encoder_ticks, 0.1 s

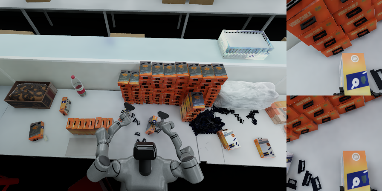R joints 31 123 -96 -80 -157 -70 222, 422 -78 83, 39 28 -88, -23 -89 -39, 46. L joints -55 -109 121 48 158 53 -200, 540 180 83, 55 10 -83, -44 -81 -39, 46. Camera -109 14 1395, 54 0 -84, 0 -100 0
2397,3448,952,1143,259,1252,4572,46,1427,811,3427,2597,3849,2655,-230,46

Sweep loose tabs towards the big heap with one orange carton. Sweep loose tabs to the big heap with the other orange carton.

2360,3422,955,1117,286,1248,4543,30,1415,782,3437,2619,3884,2696,-287,29
